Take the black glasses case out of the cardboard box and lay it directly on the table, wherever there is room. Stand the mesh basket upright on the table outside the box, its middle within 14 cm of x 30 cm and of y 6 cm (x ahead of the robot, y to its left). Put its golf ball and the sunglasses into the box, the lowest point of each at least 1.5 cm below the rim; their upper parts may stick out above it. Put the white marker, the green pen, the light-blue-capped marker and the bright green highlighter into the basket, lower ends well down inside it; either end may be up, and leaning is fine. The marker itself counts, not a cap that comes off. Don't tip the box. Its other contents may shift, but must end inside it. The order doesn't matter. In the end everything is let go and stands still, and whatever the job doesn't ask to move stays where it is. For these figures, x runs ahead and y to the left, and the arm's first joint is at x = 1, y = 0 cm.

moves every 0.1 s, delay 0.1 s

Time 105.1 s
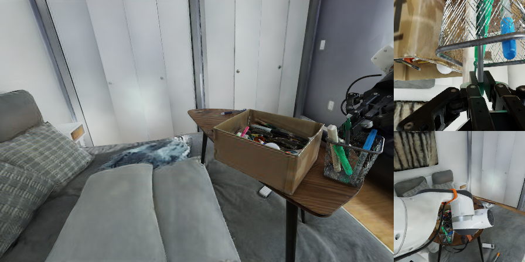C526 R581552344420554474531500405014e646465253

R500500500499501499517
R500500500499501499509
hold
hold
hold
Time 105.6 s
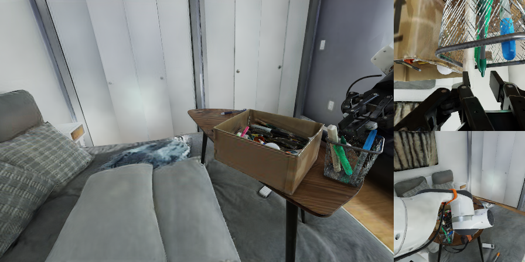C526 R581552344420554474531499405031e646465253

hold
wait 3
R504495501
R509491502
R521476506
R531461510
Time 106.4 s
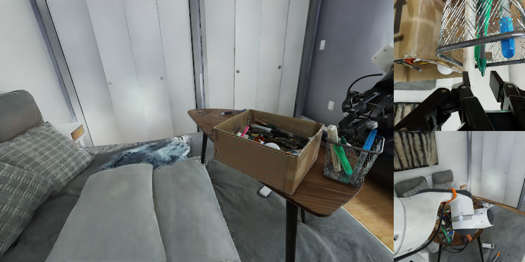C526 R582551345421555475530500405031e646465252

R540446511500499501533
R545437512499499501533
R540446509499499502536
R532457507498498501527
R520475503498498501517
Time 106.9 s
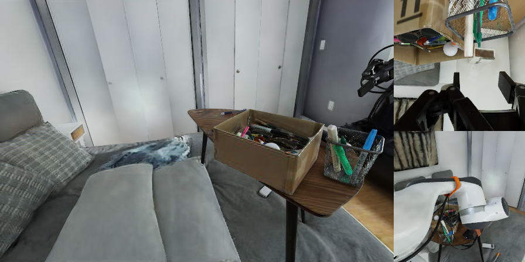C526 R595532349420556477529502404061e646466249

R511487500497498501509
R506495499497497501500
R504498498497497501500
R504498498498497501500
R504498499498497501500
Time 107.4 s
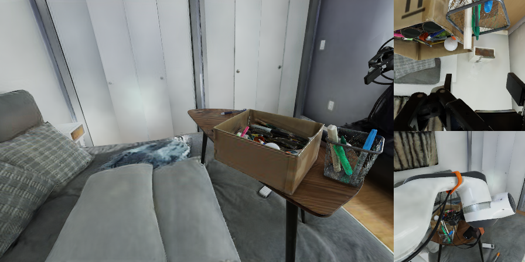C526 R597529349420556476529501404070e647467249

R503498500
R502499502
R501500502
hold
hold
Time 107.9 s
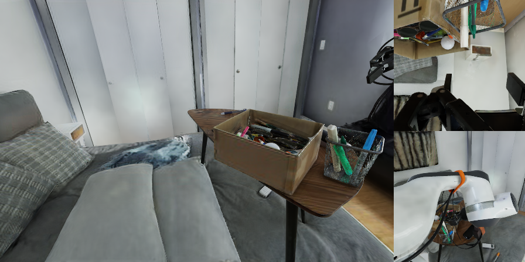C526 R598529349421555474531499405070e647466251

hold
hold
hold
hold
hold
